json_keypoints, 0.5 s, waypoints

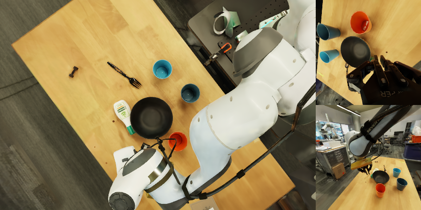R 655 48 142, -24 -14 -96, 83 48 -27, 11. Camera 545 -34 1166, -3 -3 -100, -81 58 1
{"arm": {"points": [683.4, 64.3, 257.0, 642.0, 40.4, 145.8, 667.9, 55.3, 137.3]}}

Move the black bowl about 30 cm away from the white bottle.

{"arm": {"points": [660.6, 24.8, 193.7, 610.0, -4.6, 85.5, 654.7, 21.3, 70.9]}}
